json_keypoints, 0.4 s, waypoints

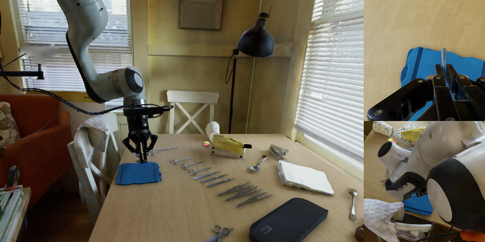R 469 151 71, -1 -47 -88, -100 2 -1, 8. Camera 252 -579 432, 43 86 -27, 90 -44 3
{"arm": {"points": [469.2, 207.4, 177.5, 482.3, 151.1, 71.4, 454.7, 151.8, 71.2]}}

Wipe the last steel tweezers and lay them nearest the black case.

{"arm": {"points": [468.5, 208.3, 175.0, 477.4, 151.2, 69.3, 457.4, 151.6, 69.3]}}
